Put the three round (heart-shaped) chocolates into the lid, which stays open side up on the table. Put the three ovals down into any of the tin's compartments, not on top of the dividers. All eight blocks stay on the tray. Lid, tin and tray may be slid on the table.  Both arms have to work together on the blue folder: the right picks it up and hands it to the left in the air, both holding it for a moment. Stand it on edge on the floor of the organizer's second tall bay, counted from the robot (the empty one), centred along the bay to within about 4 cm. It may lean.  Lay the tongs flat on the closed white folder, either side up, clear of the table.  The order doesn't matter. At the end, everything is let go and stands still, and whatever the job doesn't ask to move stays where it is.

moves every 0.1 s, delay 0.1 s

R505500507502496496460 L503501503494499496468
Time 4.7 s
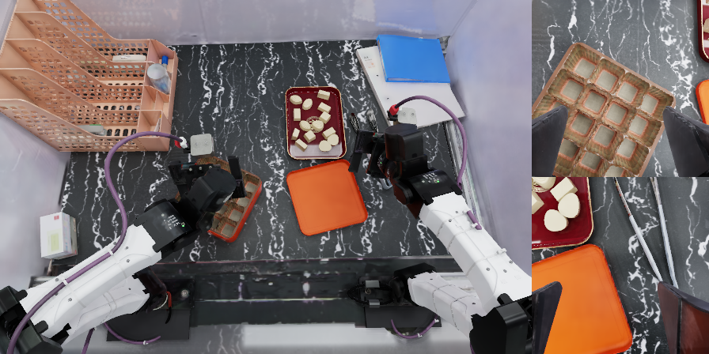C569 R567691329501572569599508490092 L471684321502555584599490505093

R511501515504491491460 L506503506488498492468
R518501526508484485460 L509502510480495487477
R524500536512479480465 L512498512476492482500
R526497543515475477470 L514497509473491479500
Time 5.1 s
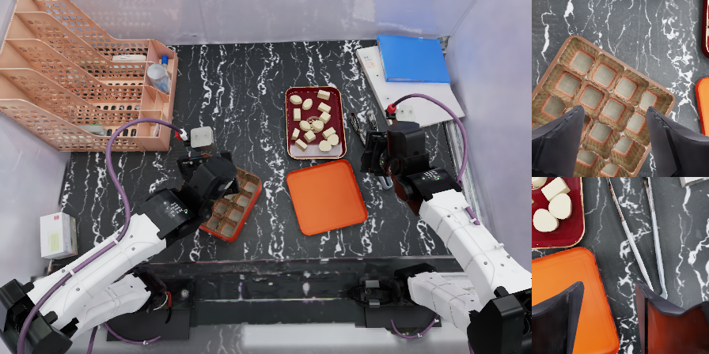C569 R571693332502572570600500497042 L472686323502564577598485509061

R525493548518472475484 L513499505471490477500
R525490551519470474500 L511499501471489477500
R524489551520469474500 L510497500470488476500
R524487552520469473500 L510493499471487476500
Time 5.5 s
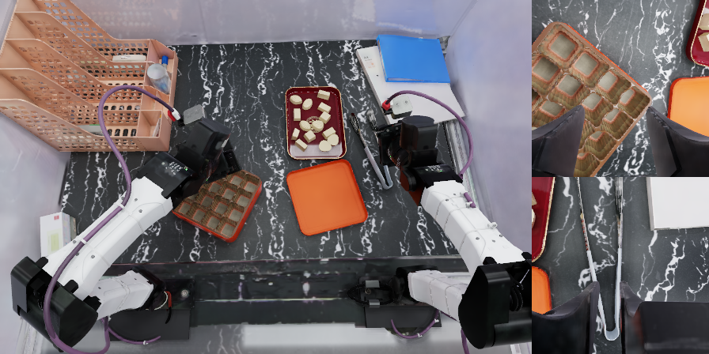C569 R580696343501565576596478518019 L474686327509581558592471526061

R523486551521468473500 L509490500471486476500
R522485551521468473500 L508487500472485476500
R522483552521468473500 L507485501472485476500
R522479553522467473500 L506483502472484475500
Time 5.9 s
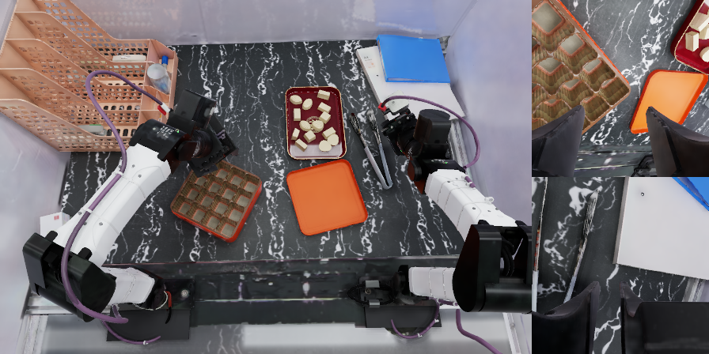C569 R590699354493558581581455538019 L475685330519590539579463548061

R521474556523467473500 L505481503472483475500
R522467559526467473500 L504478504472482475500
R521466559526466472500 L503475505473482475500
R520469556526466472500 L502473506473482475500
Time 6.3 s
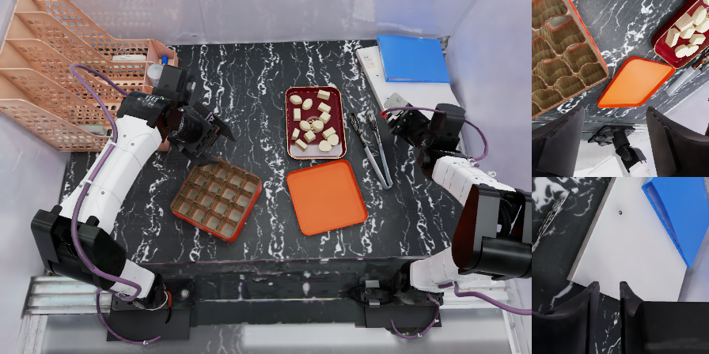C569 R598702366482552584557436551019 L475681334533592522560462570061

R520472554524467472500 L500472507473482474500
R516477549523468472500 L498470509473481474500
R513482545523468473500 L497469510473481474500
R507490540519474479500 L498471508477484477500
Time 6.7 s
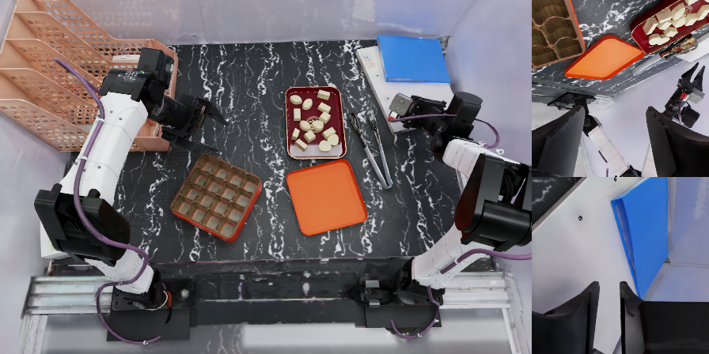C569 R606701380470544584526419552019 L473675339550586510537469587061

R504497536515481485500 L499473505481487480500
R499503532512488491500 L501479500485491484500
R497506530510492494500 L502481499489493487500
R496506527510494496500 L502485498492496491500
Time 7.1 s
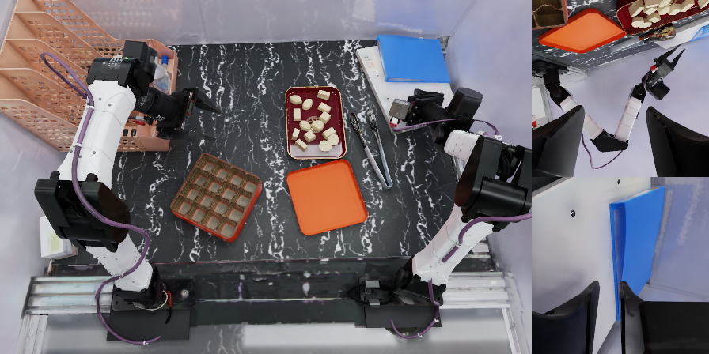C569 R608707388462543582507413549019 L472670341561579505522478595061

R496504525509495497500 L502488498494497493500
R494496522509496498500 L502490499496498494500
R493490521509496498500 L501491498496498495500
R492490516507496499500 L501492499497498495500
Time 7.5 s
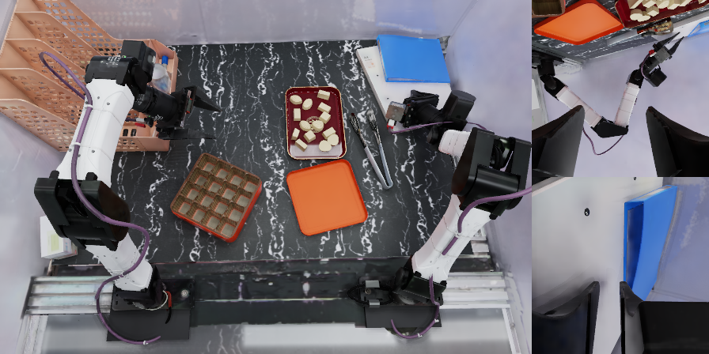C569 R609713392462541583505411546019 L473669341563577504520480596061

R493489513505497500500 L501492499497498495500
R494489511504497500500 L501493500497499496500
R494489510504497500500 L501495500498499497500
R493490510504497500500 L501497500
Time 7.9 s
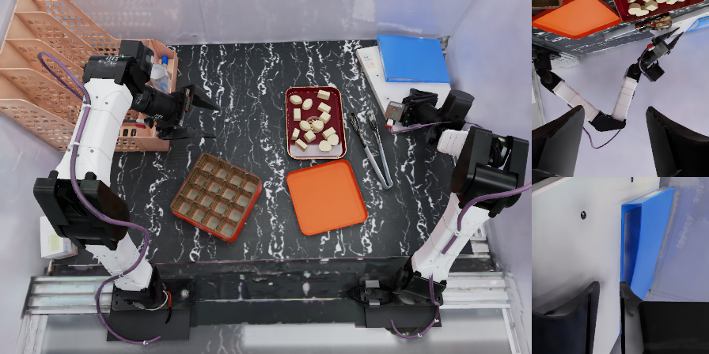C569 R609713393462540583504411545019 L473667342566575503518481597061

R494489510504497500500
R494490509504497500500
R496491507503498500500
R498494503
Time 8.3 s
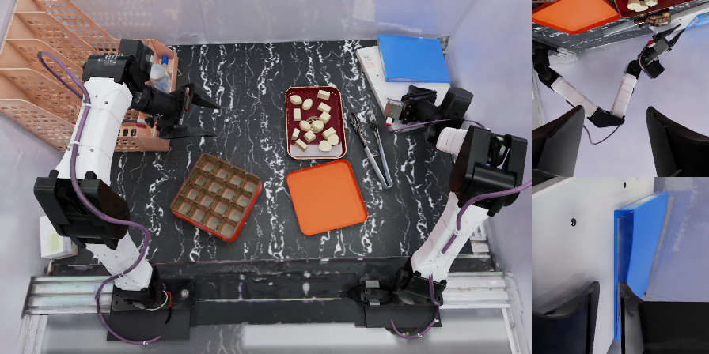C569 R608712395461538584503410543019 L473667342567574503517481597061

R499498501
hold
hold
hold
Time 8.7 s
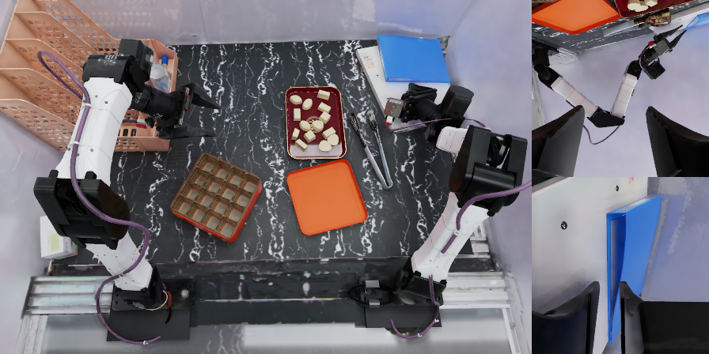C569 R607710396460537584503409541019 L473667342567574503517481597061

hold
hold
hold
hold
hold
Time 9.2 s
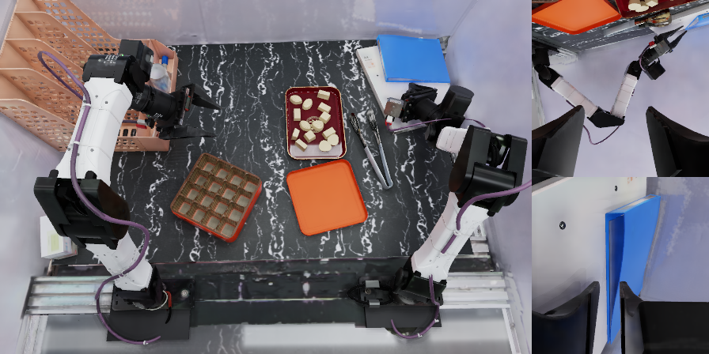C569 R607710396460537584502409541019 L473667341567574502517482597061

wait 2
R498502503
R496502507
R495501511
R496498514
R499496515501501500500
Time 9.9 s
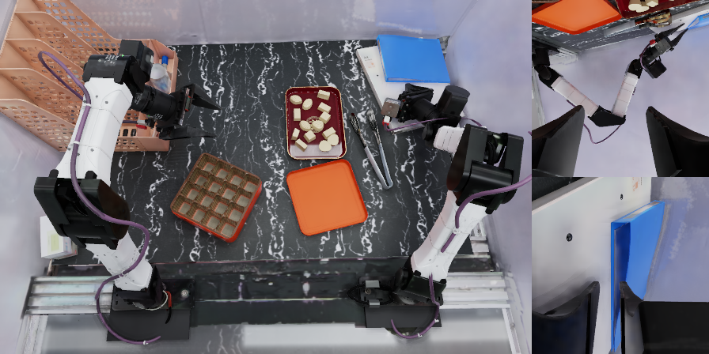C569 R605712397458537583503409542019 L473667341567574502517482597061

R501496513
R502499511
R501500510
R501499510
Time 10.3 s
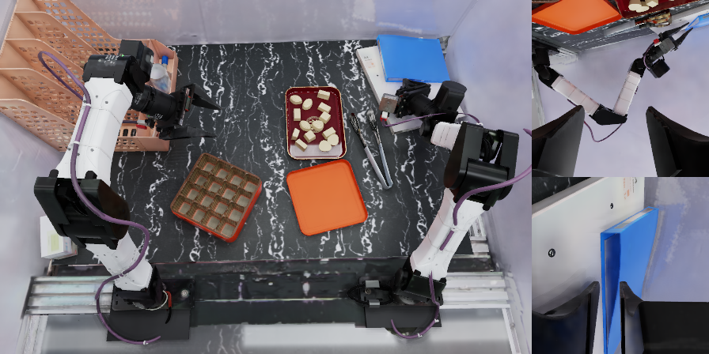C569 R603711400457536583503409540019 L473667341567574502517482597061

R502499510
R504500507498502499500
R505501504498502499500
R506502502497503499500
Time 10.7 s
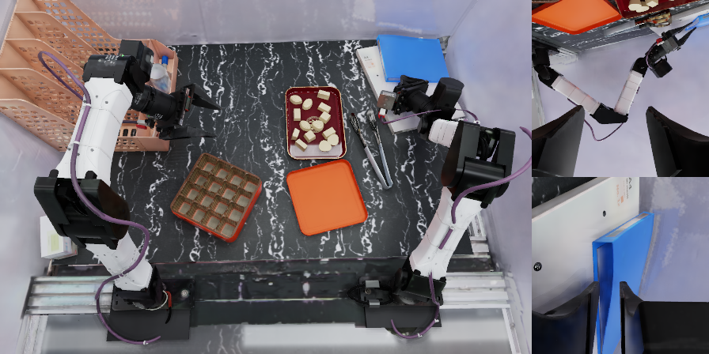C569 R602711403457535583502408540019 L473667341567574502517482597061

R506502501498503499500
R506502501498503499500
R506501501498503499500
R505501501498502499500
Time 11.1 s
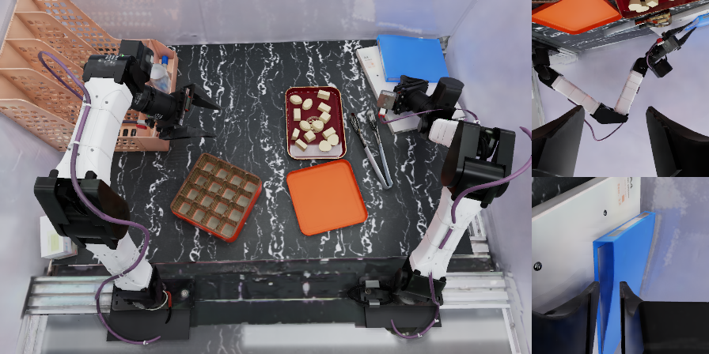C569 R602711403457535583502409540019 L473667341567574502517482597061

R504500501
R503500500
hold
hold
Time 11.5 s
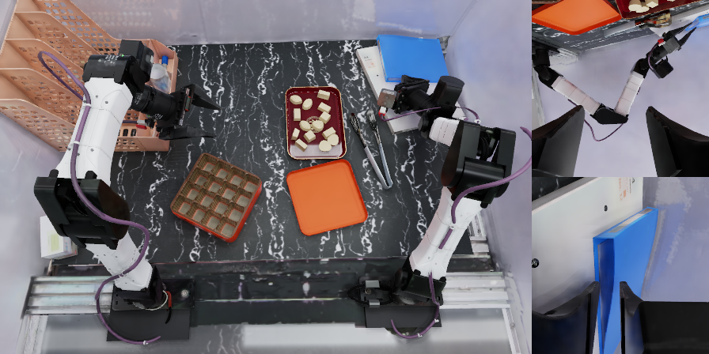C569 R603711403459537583503409542019 L473667341567575502517482597061

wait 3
R499499502
R498499504
R497499506
R496500507
R495502507
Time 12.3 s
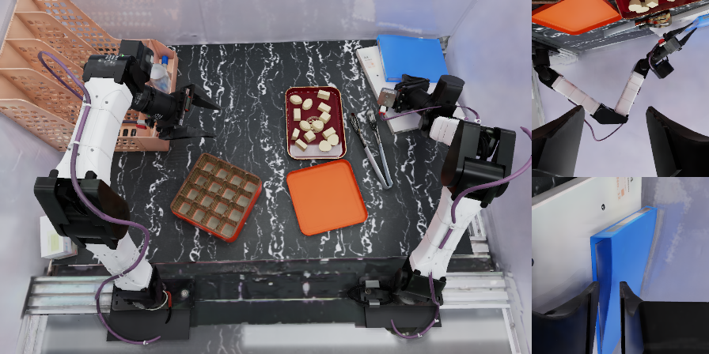C569 R604711404459537583503409541019 L473667341567575502517482597061

R493503507
R492503507
R491503507
R493503505
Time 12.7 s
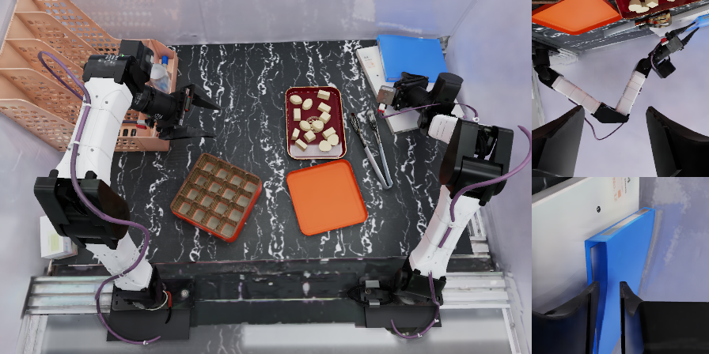C569 R603711406459537584502409541019 L473667341567575502517482597061

R494503503
R495503501
R496502501
R496502501
R496502501
R497501501
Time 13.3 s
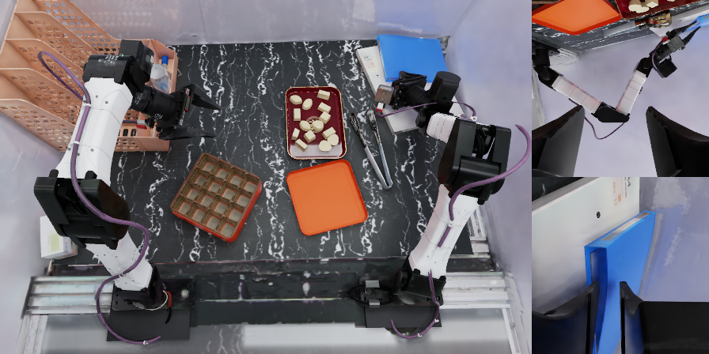C569 R602711407459537583502409541019 L473667341567575502517482597061

hold
hold
hold
hold
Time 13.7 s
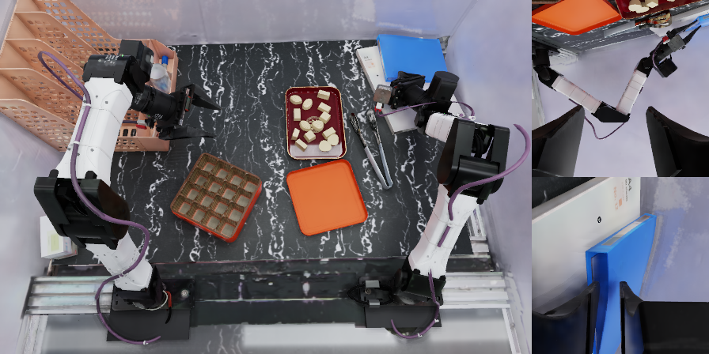C569 R601712407459537583502409542019 L473667341567575502517482597061

hold
R501500500500501500481
R500500500500501500481
R500500500500501500490
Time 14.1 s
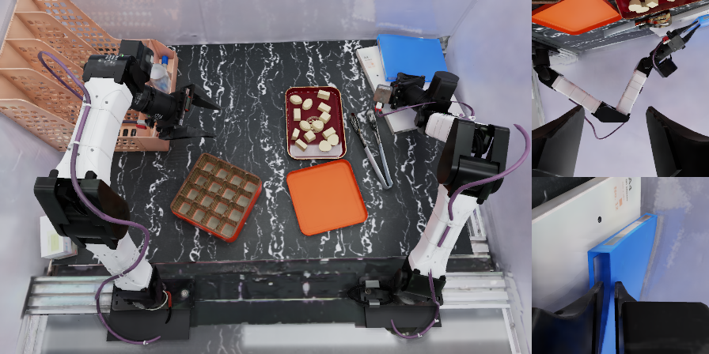C569 R601712407459537583502409542009 L473667341567575502517482597061

R500501499500501500494
R500501499500501500494
R500501499500500500494
R500496498506501501494
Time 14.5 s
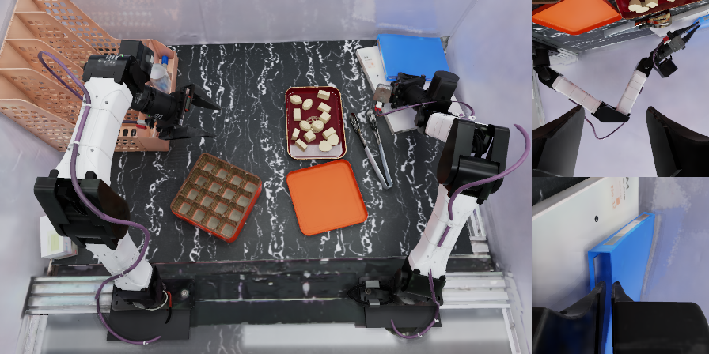C569 R601711407459537584503409541007 L473667341567575502517482597061

R500492498511502502494
R500486497519504503495
R499484495523504504495
R499478496527505505496
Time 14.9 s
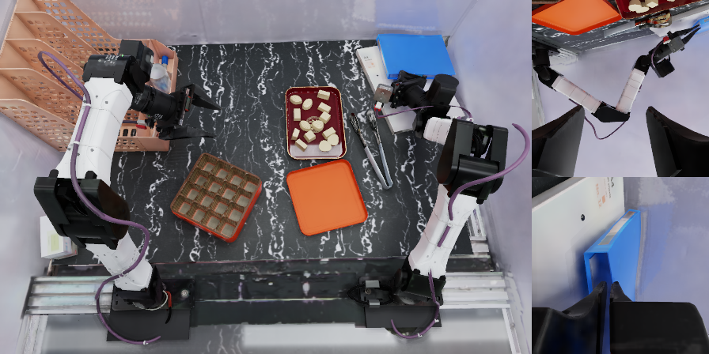C569 R602709407461527588505405532004 L473667341567575502517482597061

R500471496529505505497
R500451493523505513498
R499433489517504520498
R497417485512502525499
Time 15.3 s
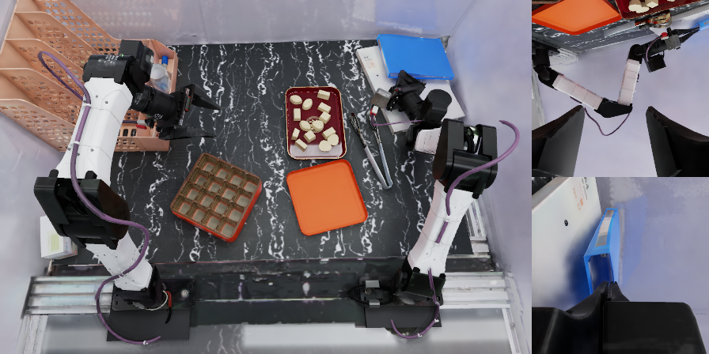C569 R601707406464509593515402515002 L473667341567575502517482597061

R496400485512502527499
R493392483511500528499
R490395482509498528499
R484410478504495528499
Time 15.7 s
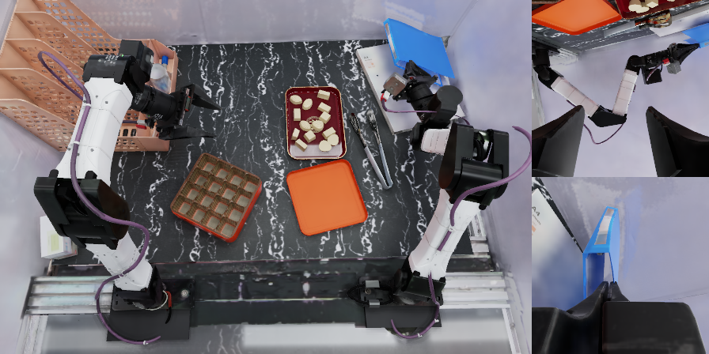C569 R601688403467496594541409511002 L473667341567575502517482597061

R481423476499492527499
R477434474495489527499
R475439472494487527499
R471445470493486527499
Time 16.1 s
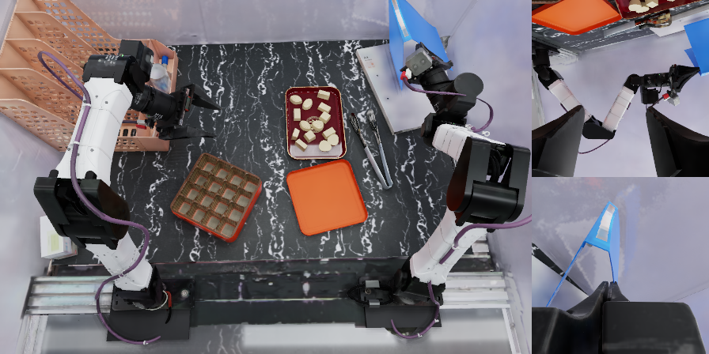C569 R597667398466488593563424514002 L473667341567575502517482597061

R468449467493486527499
R460454462491484522499
R454457456490481517499
R444463449489477510499
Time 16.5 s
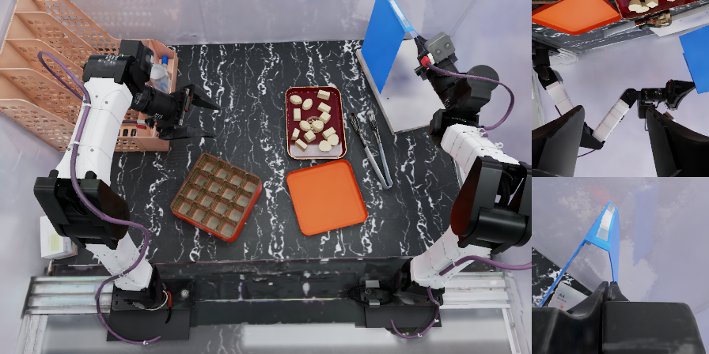C569 R591656392460487591577442526002 L473667341567575502517482597061

R439471443489474505499
R434481439488473502499
R433491438487472501499
R433496438486473500499
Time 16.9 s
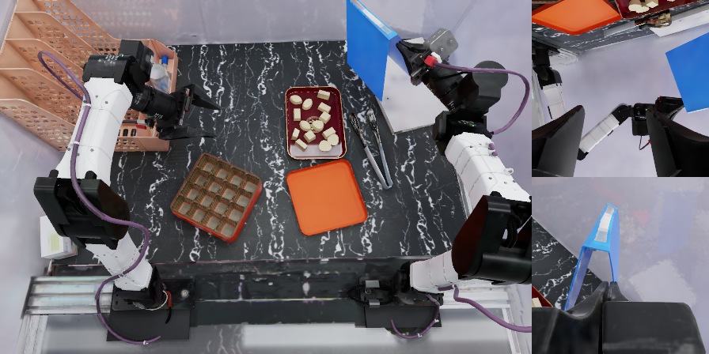C569 R572645377440492579573454550002 L473667341567575502517482597061

R435499438485473499499
R437499438485473499499
R438498437486473499499
R439495438487473499499
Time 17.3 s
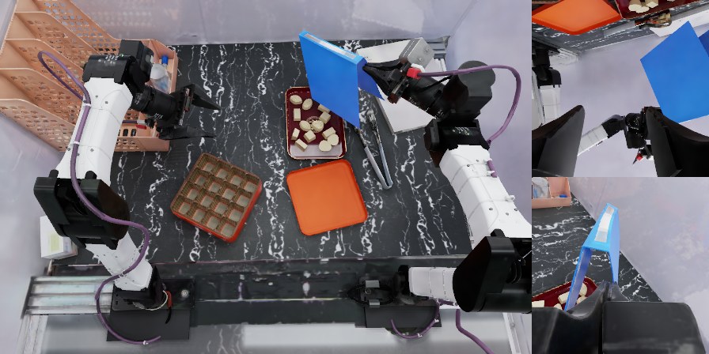C569 R552644362421503562557464574002 L473667341567575502517482597061

R440490438489474499499
R442484439491474500499
R445480440493475500499
R457479450495479501499
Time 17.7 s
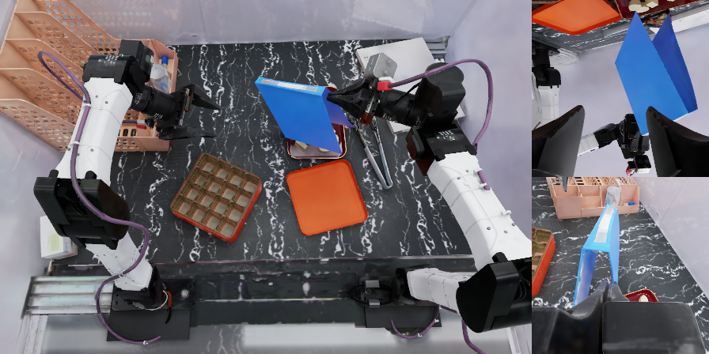C569 R532646346409512539536478591002 L473667341567575502517482597061

R469481460497484501499
R483482473499489501499
R490482480501492502499
R495481485503494502499
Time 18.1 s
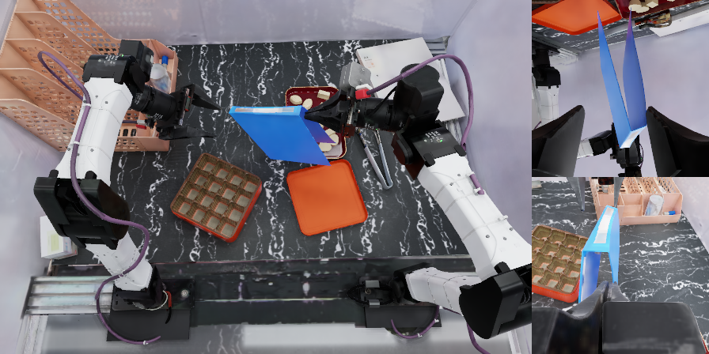C569 R522646336404515525523486596002 L473667341567575502517482597061

R497481488505495502499
R499481489505495502499
R499480490506495503499
R499480491507495503499
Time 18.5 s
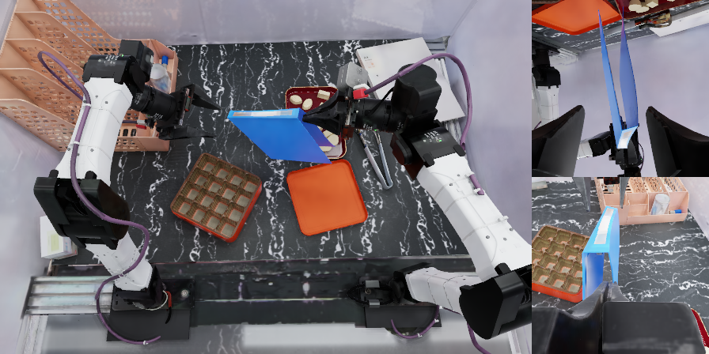C569 R521646335404516524522488597002 L473667341567575502517482597061

R499480491507495503499
R499481492507496502499
R500483494507497502499
R500489497505499501499
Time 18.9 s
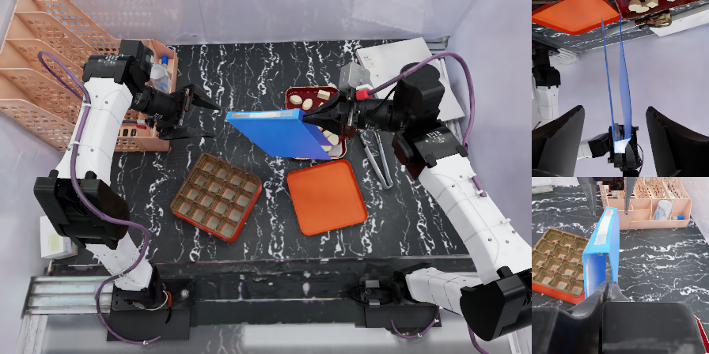C569 R521644334403514521520487597002 L473667341567575502517482597061

R500497500
R500502503
R500504504
R500504504
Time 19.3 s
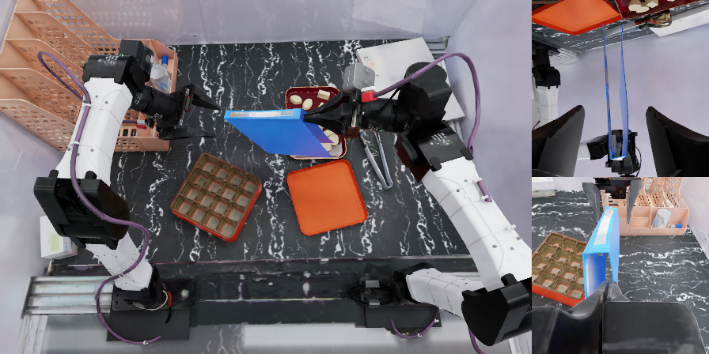C569 R521640332403512520518483597002 L473667341567575502517482597061

R500504504
R500504503
R500504503
R500504503
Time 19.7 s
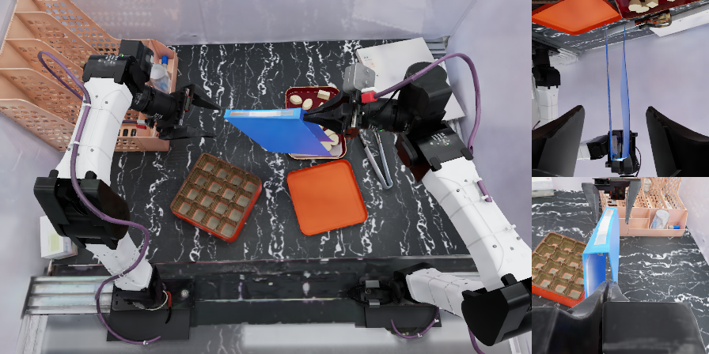C569 R521640332403512520518482597002 L473667341567575502517482597061

R500504503
R500504503
R500504503
R500503502
R500502501
hold
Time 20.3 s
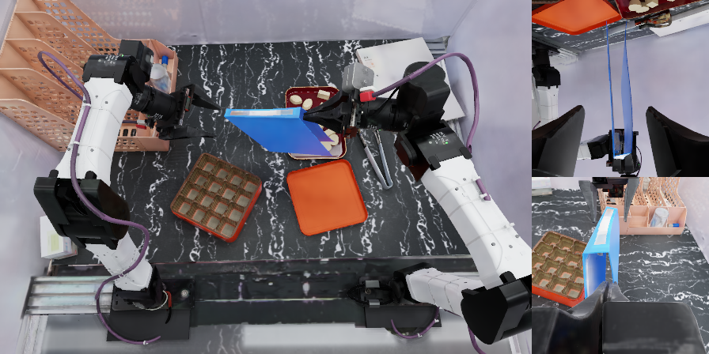C569 R521641333403512521519482597002 L473667341567575502517482597061

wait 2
L512496500
L524492500501501500500
L534488499
L541485499
L540483500503500500500
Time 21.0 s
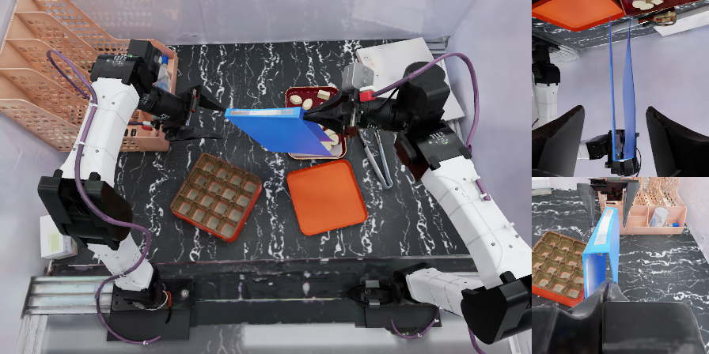C569 R521641333403512521519482597002 L478667340567575499518485597061

L536483501504499500500
L532484502504498500500
L529484502504498500500
L523486503504498500500
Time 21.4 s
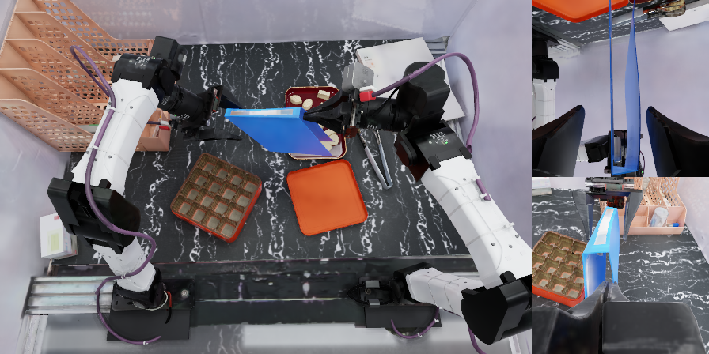C569 R521641333403512521519482597002 L489664338566575498519486597061

L517488504505498500500
L511490505505498500500
L508491506505499499500
L506492506505499499500
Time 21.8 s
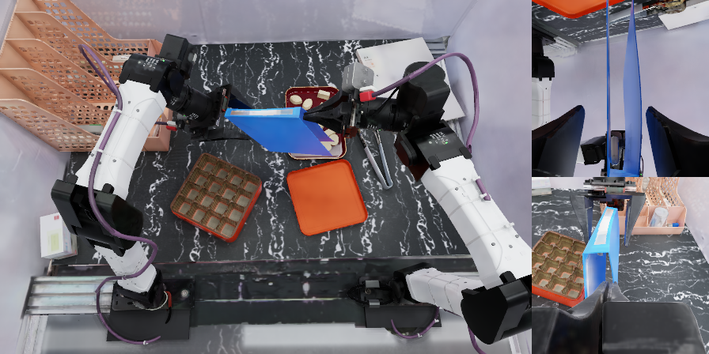C569 R521641333403512521519482597002 L492662337566575499518486597061

L506494505505500499500
L506494505505500499500
L506494504504500499500
L506494504504501500500
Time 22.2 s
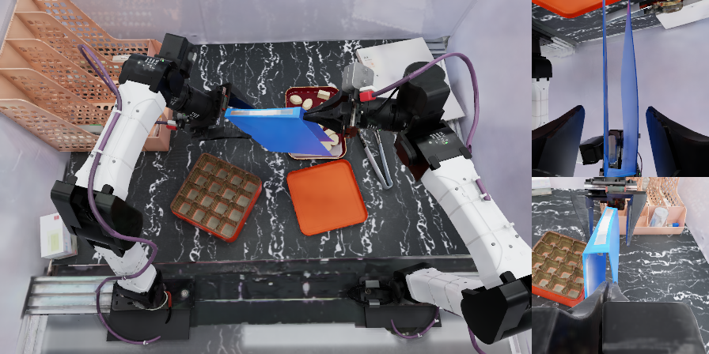C569 R521641333403512521519482597002 L493662338566575500517485597061

L504495503503501500500
L502497503
L500502501
L500504500
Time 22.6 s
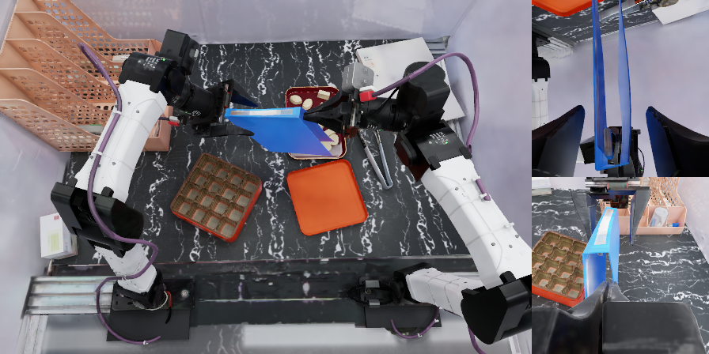C569 R521641333403512521519482597002 L494660339566575503518481597061

L500504500
L500504500
L500503500
L500503500
L500503500
L500503500
L500503500
L500503500
L500503500
L500503500
L500503500
L500503500
L500503500
L500503500
L500503500499500500460
L500503500499500500460
L500502500499500500460
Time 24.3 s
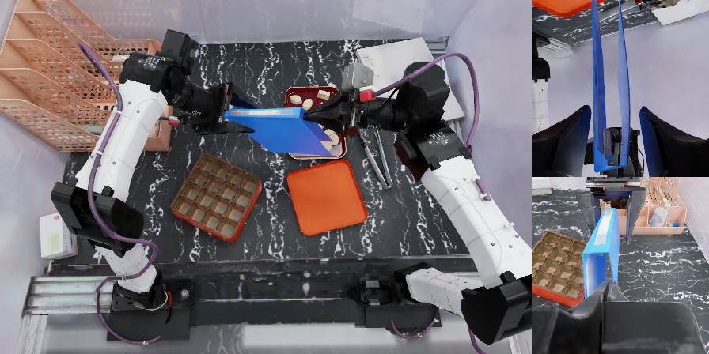C569 R521641333403512521519482597002 L494660339566575502518481597036

L500501501500500500477
L500500500500499500482
L500500500499499500483
L500500500499499500483
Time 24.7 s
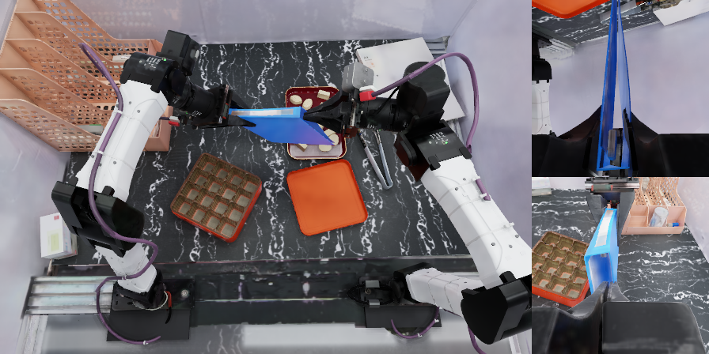C569 R521641333403512521519483597002 L494660339566575502519481596017

hold
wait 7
R500500499500499500540
R500500499500499500540
R500500499500499500540
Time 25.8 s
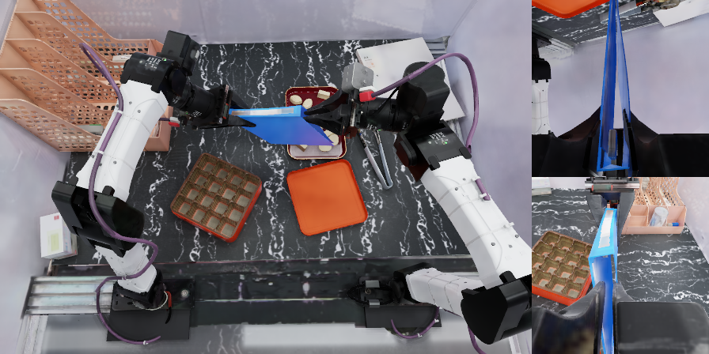C569 R521641334403512522520481596023 L494661338566575501518483597017

R498501495497498501540 L500497505
R498501494496498501540 L500496506503499498490
R497503492494497501531 L501496509504498498490
R495505488493495501510 L501495512504497497490
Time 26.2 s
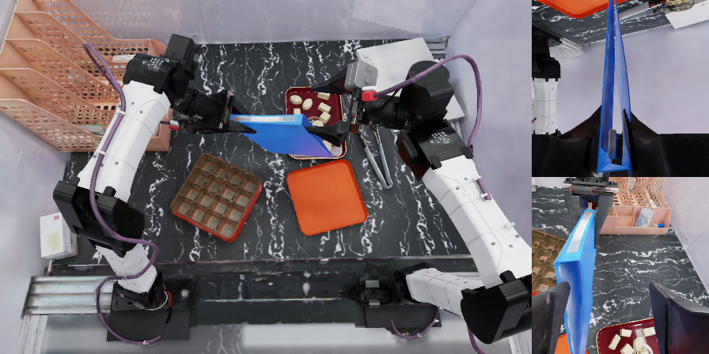C569 R522639336404511526523476594079 L494662335564576497522485596017

R494505487492494501505 L501494513504496497490
R494505486492494501500 L500494513504496497490
R494505486492494501500 L500494513504496497490
R494505486492494501500 L501494514504496497490
R506499482492494501500 L501493514504496497490
R518493479492494501500 L501493513504496497490
R531489476492494501500 L501493514504496497490
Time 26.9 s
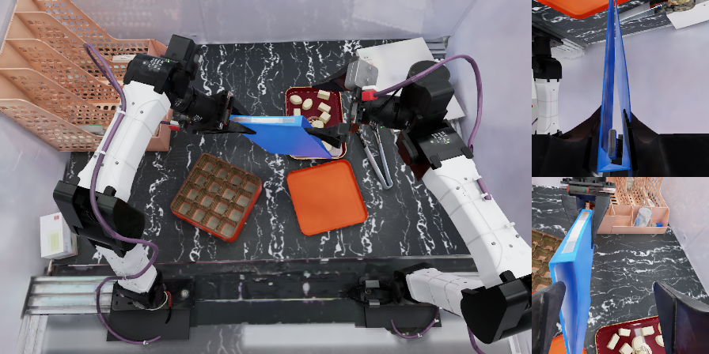C569 R523640337404511527524476594085 L494662335564577497522485596017

R539484471493493501500 L501493512504496497490
R540492475492499499500 L493488503509499502490
R541503487492508497500 L485484488512502508490
R539526498488517494500 L475479476517504516490
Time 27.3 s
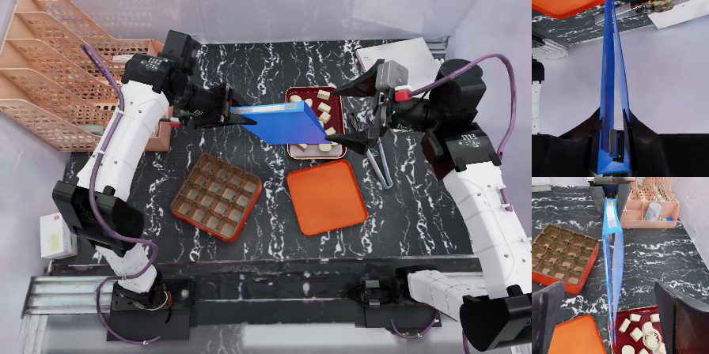C569 R534638332404512524521482596086 L494661341565576504514482597017

R538544506485523492500 L467471468522505521490
R539560512482528490500 L460469463525506525490
R542568517481531489500 L457473462524506528490
R545568520482533488500 L454482466522506531490
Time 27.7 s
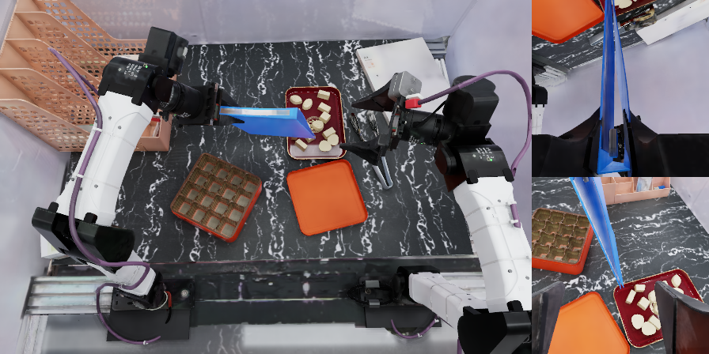C569 R543648331409521537536491593086 L486654338552582521514467593017

R546566521482534487500 L453490471520505533490
R547563521483535487500 L452494476518505535490
R548562520483535488500 L452495479518505537490
R550562520484536488500 L450496484517505538490
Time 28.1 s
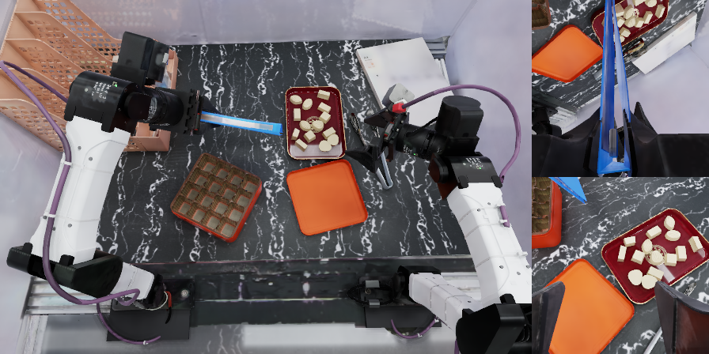C569 R553667334424538553557501582086 L474648334530587539521454586017

R551561522485537488500 L449497488516504539490
R552561524486537488500 L448498494514503540490
R553561524486537488500 L449500498512502541490
R553560523486537487500 L451501504511501542490
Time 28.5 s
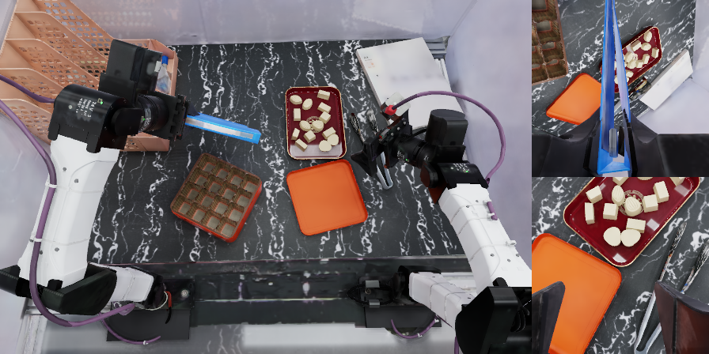C569 R563685336445555563578505563086 L462646334505585553532448579017

R553557523487536487500 L452500508510500543490
R547545520490531489500 L454498514510500543490
R540535516493527491500 L456495519509499544490
R531521511497521493500 L459497524508498544490
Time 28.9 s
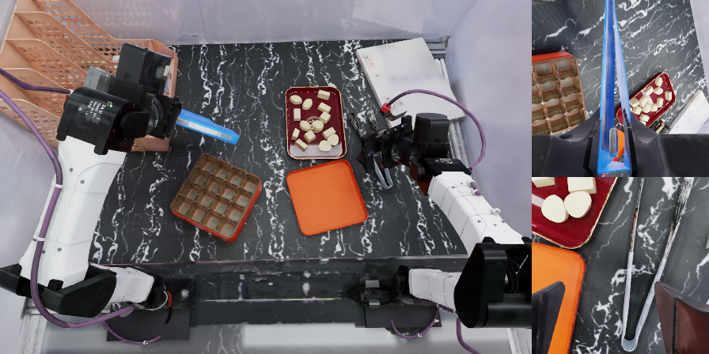C569 R573701340468570564591504541086 L450647338478577560544453577017

R526512509499517494500 L463501528506496545490
R521507507500513496500 L468507531503495546490
R517505505500510497500 L472509532501494547490
R515504504500508497500 L477510532500493547490
